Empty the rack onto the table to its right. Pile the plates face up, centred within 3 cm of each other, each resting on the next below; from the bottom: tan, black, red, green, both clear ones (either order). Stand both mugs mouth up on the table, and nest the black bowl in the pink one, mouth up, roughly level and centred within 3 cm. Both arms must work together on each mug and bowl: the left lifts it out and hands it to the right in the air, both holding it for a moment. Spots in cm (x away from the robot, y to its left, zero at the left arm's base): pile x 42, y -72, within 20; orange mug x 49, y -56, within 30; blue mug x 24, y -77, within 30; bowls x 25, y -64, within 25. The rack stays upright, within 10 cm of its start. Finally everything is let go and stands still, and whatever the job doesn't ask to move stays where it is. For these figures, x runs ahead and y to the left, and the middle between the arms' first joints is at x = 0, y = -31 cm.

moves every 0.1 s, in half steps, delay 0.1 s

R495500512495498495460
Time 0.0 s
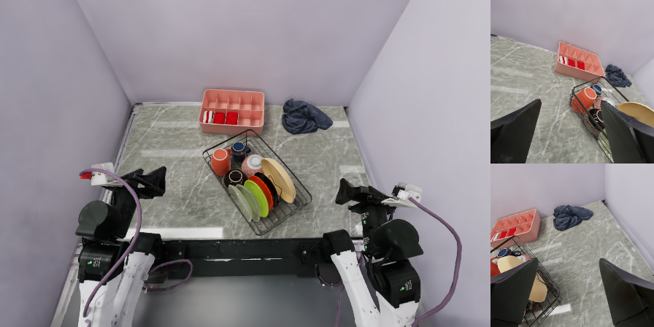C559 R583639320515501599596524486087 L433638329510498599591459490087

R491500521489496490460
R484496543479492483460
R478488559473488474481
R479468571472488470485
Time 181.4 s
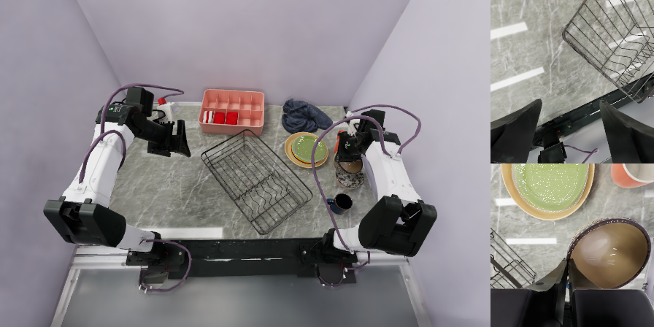C559 R590674363496586551600505498005 L446655353540586532591465479085

R534560479484502483496
R532558478482502486496
R527556477481502488496
R529558474481502488496
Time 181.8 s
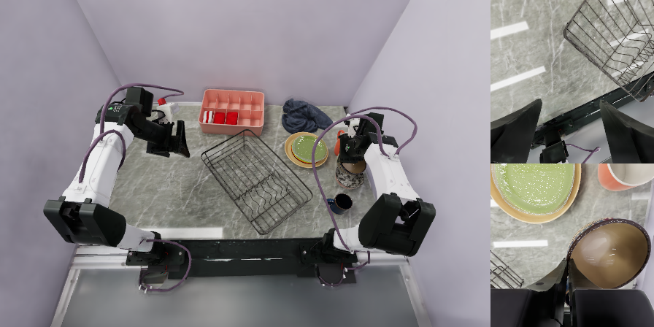C559 R594676364502585553600499499005 L446655352540586531591466479085

R528562470479504489496
R525560469479504489496
R526560471479504489496
R524556471479504491496
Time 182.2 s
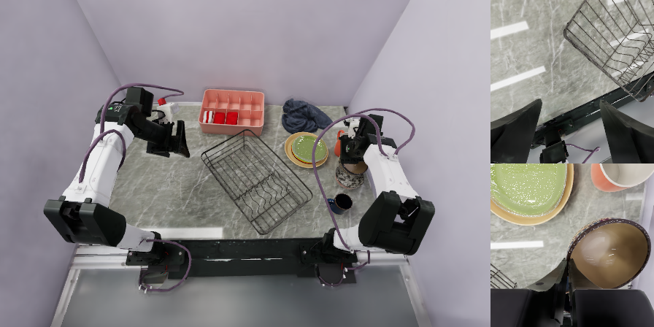C559 R596679364505585552600495498005 L446655352540586531591466479085

R521552470480504493496
R517548469480504495496
R513548468480502495496
R510548467480502495496
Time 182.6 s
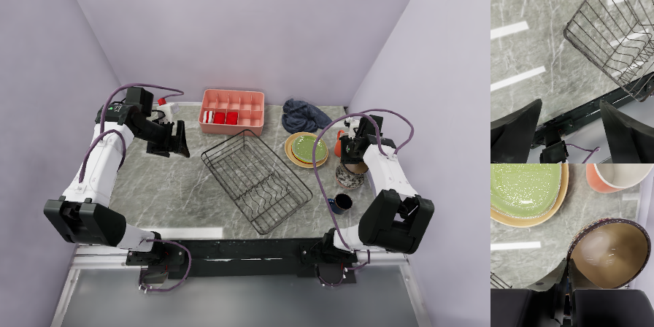C559 R597679364506585553600494498005 L446655352540586531591466479085

R510548465479502497496
R508542467481504497496
R507526478485502500496
R502512483491502498496
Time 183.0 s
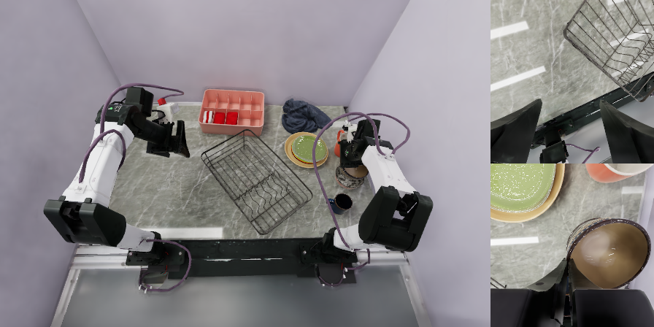C559 R598685361508588547600492498005 L446655352540586531591466479085

R500502490
R498500492
R497500495
R495500497
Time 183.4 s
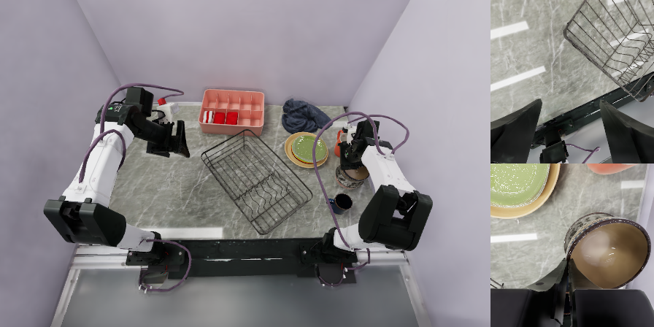C559 R599685360509589545600491497005 L446655352540586531591466479085

R496498499
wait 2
R500508500
R502518500500502500496
R502528500500502498496
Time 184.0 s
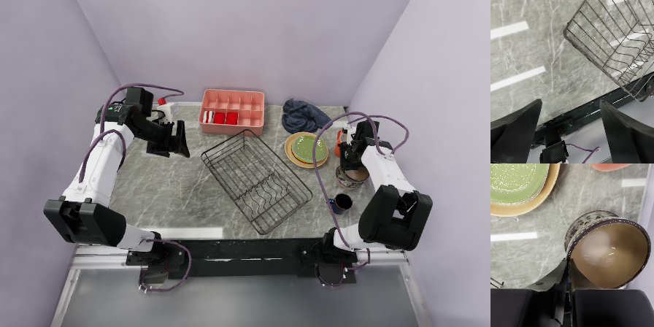C559 R598687359509590543600491497005 L446655352540586531591466479085

R503530505501502496496
R507532511
R508534515501502496496
R508534515
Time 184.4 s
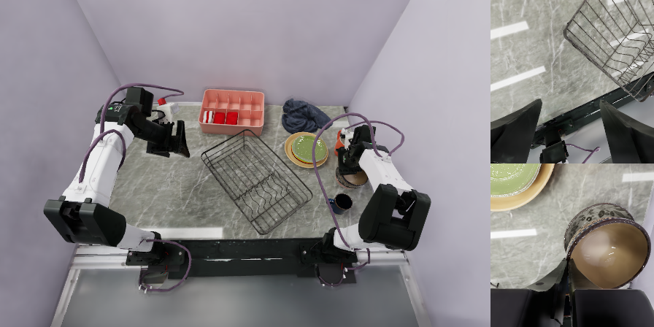C559 R599692357510591541599490497005 L446655352540586531591466479085

R508534515501502496496
R505524511
R504516509
R503506512501502498514
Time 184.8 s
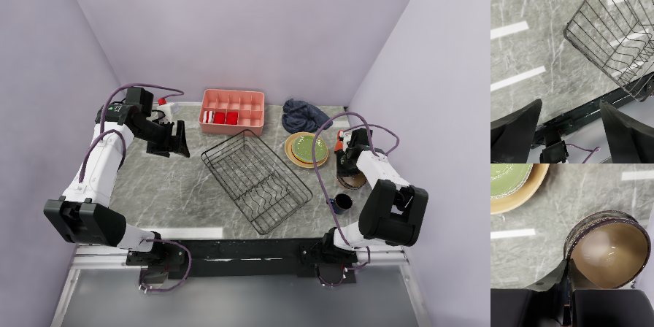C559 R599695358511591540599489496005 L446655352540586531591466479085

R500504510501502498513
R500506508501502498511
R498506507
R495508505
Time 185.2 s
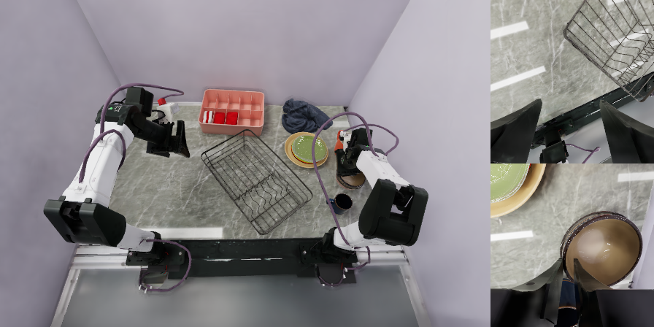C559 R600695359514590542599487496016 L446655352540586531591466479085

R494508501
R496508499
R493488498
R493472498
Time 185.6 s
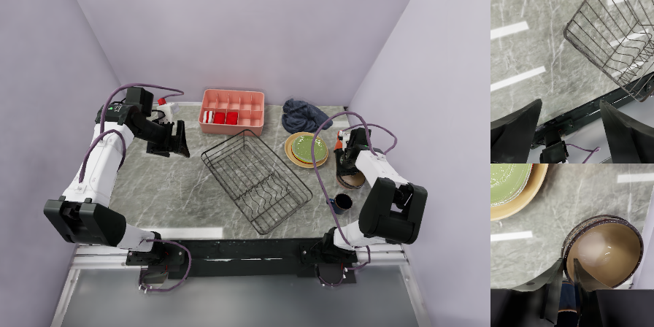C559 R600696359513590542599487496016 L446655353540586532591466479085

R487442491499500502523
R482414486500500502523
R477388481502500501517
R472380470
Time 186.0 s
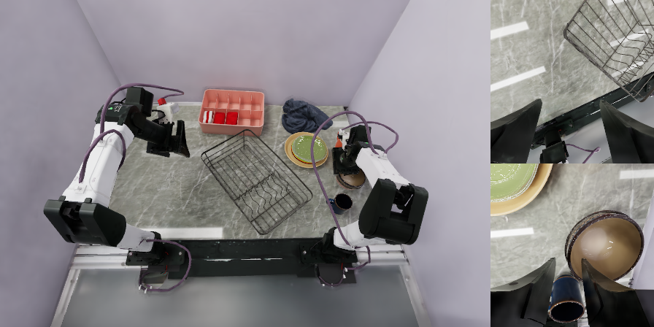C559 R598689359512591540599488497039 L446655353540586532591466479085

R474398463
R477422458
R485452467
R492470475
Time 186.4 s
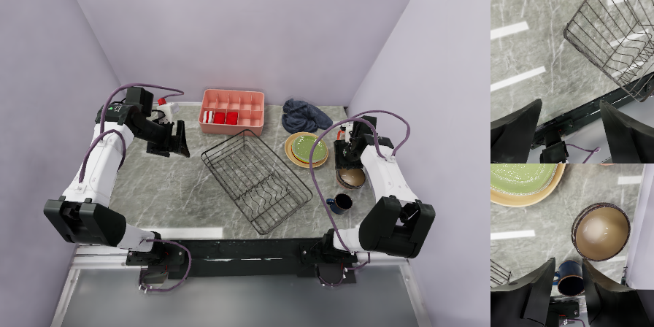C559 R594678355512590541599488497039 L446655353540586532591466479085

R498474484
R500474492
R501472496
R501472498506502499500
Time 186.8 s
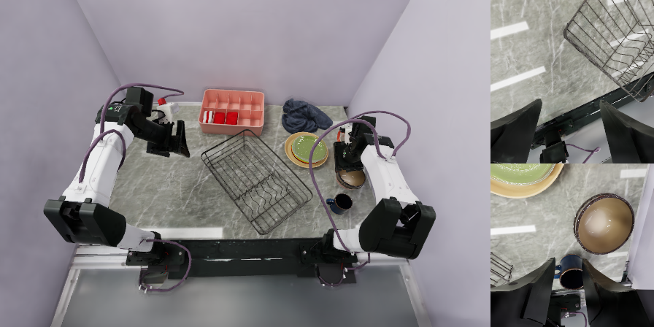C559 R594678354512592539599489497039 L446655353540586532591466479085

R501474498506502499500
R501482498
R500492498
hold
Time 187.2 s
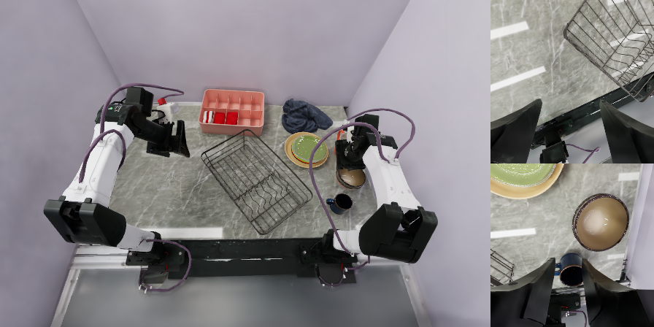C559 R594674353513590541599488496039 L446655353540586532591466479085

hold
hold
hold
hold
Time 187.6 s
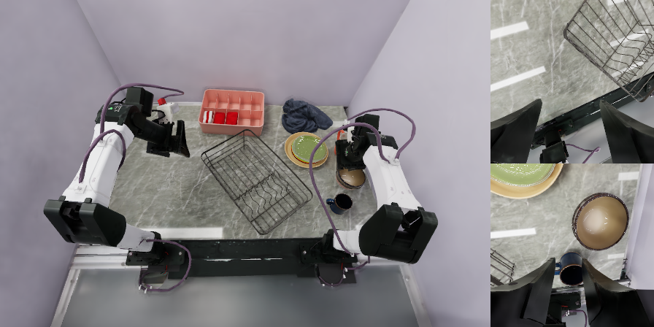C559 R594674353513590541599488496039 L446655353540586532591466479085

hold
hold
hold
hold
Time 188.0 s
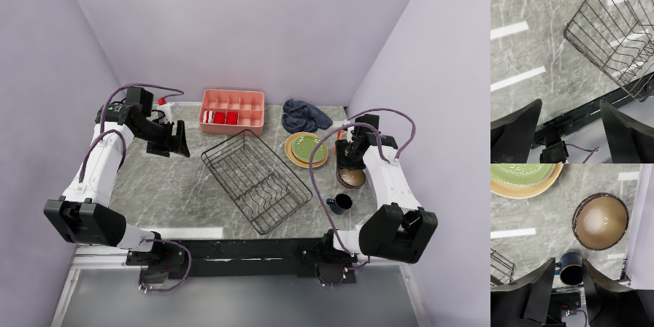C559 R594674353513590541599488496039 L446655353540586532591466479085

hold
hold
hold
hold
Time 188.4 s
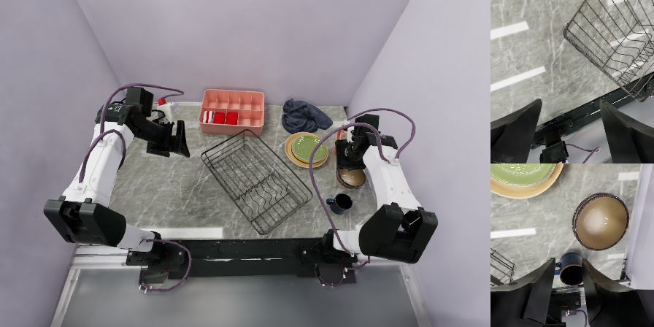C559 R594674353513590541599488496039 L446655353540586532591466479085

hold
hold
hold
hold
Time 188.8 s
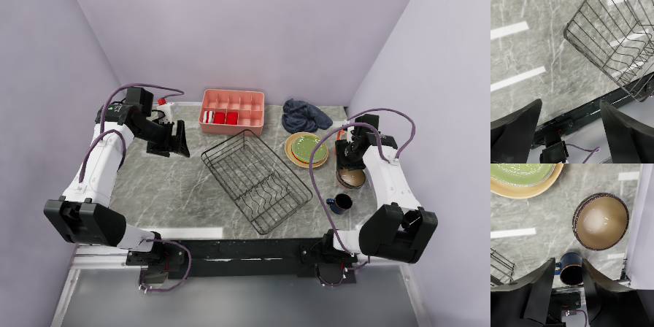C559 R594674353513590541599488496039 L446655353540586532591466479085

done
